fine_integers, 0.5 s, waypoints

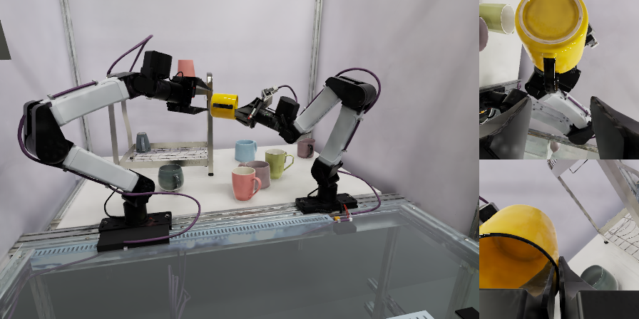R 245 -35 289, 53 77 34, 73 -22 -64, 3. L 148 76 351, 68 -69 -25, 16 -19 97, 58. Camera -824 188 469, 92 -22 -31, -23 -97 0
24541,-3522,28918,-13068,-1417,-12245,329,14819,7633,35143,17302,6822,5577,5784

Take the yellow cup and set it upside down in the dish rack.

24227,-3551,29444,-12722,-1465,-12359,0,14878,7557,34923,17280,6749,5627,5774
